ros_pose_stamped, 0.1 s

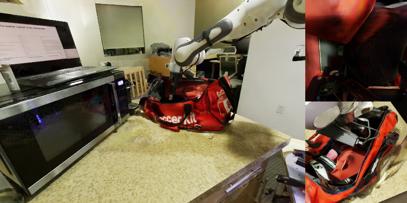R 715 -115 98, 15 5 -99, -27 96 0, 87. Camera 346 617 406, 54 -76 -37, -83 -56 -5
pose: {position: {x: 0.7150, y: -0.1145, z: 0.0979}, orientation: {x: -0.134, y: 0.988, z: 0.013, w: 0.079}}
gripper: {position: 0.0875}

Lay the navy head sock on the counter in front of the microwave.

pose: {position: {x: 0.7199, y: -0.1125, z: 0.0839}, orientation: {x: -0.137, y: 0.987, z: 0.010, w: 0.082}}
gripper: {position: 0.0882}
